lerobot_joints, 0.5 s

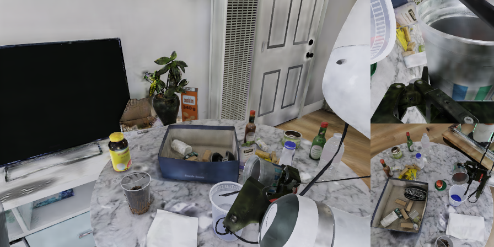R joints 23 40 25 -126 -77 75 -83, 428 110 184, 44 -89 -11, -24 -23 94, 77. Camera 262 617 595, 64 -62 -45, -70 -71 -2
{"j1.pos": 23.2, "j2.pos": 40.0, "j3.pos": 25.2, "j4.pos": -125.5, "j5.pos": -76.7, "j6.pos": 75.5, "j7.pos": -83.1, "grip.pos": 87}

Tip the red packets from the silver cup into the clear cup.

{"j1.pos": 23.6, "j2.pos": 40.5, "j3.pos": 26.0, "j4.pos": -120.5, "j5.pos": -75.6, "j6.pos": 71.9, "j7.pos": -111.7, "grip.pos": 86}
